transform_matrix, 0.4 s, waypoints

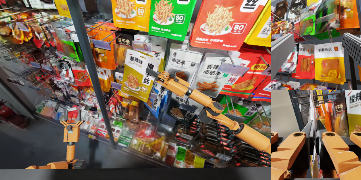R 548 -74 392, 55 82 17, 83 -51 -22, 2. L 537 384 91, 81 1 59, 1 -100 0, 72. Base. Camera 53 -1 763, 70 -1 -71, -1 -100 0
right matrix: 0.090 0.832 0.547 0.548 -0.261 -0.510 0.820 -0.074 0.961 -0.217 0.171 0.392; gripper: 0.002
left matrix: -0.585 0.006 0.811 0.537 -0.003 -1.000 0.006 0.384 0.811 0.001 0.585 0.091; gripper: 0.072
base: 0.000 0.000 0.000

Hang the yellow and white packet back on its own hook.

right matrix: 0.090 0.832 0.547 0.557 -0.261 -0.510 0.820 -0.079 0.961 -0.217 0.171 0.407; gripper: 0.000
left matrix: -0.581 0.008 0.814 0.537 -0.002 -1.000 0.008 0.385 0.814 0.003 0.581 0.091
base: 0.000 0.000 0.001
